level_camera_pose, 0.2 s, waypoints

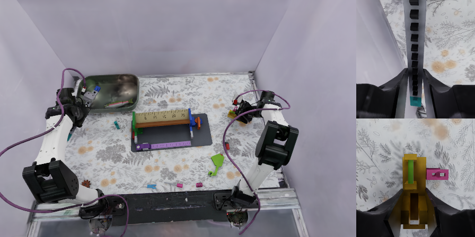R 331 903 515, -54 73 43, 48 -16 86, 33. L -467 796 423, -26 85 46, 86 42 -28, 22. Camera 966, 1 88 48, 100 -1 0
R583726379446573543548484586033 L383699356474585546586542472022

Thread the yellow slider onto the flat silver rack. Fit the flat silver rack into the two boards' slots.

R580729374441571539543486589000 L390697361472578557576554464000
